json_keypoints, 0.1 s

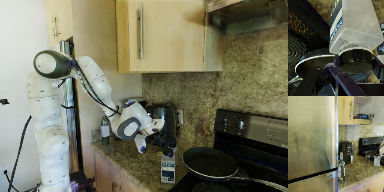R 495 -259 154, 53 -26 -81, 44 90 0, 54. Camera -46 -736 565, 61 78 -14, 79 -62 -1
{"arm": {"points": [430.8, -227.7, 250.9, 478.5, -292.1, 154.1, 510.9, -225.2, 154.2]}}

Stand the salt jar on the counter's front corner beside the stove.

{"arm": {"points": [424.0, -225.2, 258.1, 463.8, -304.0, 160.6, 510.7, -207.1, 160.9]}}
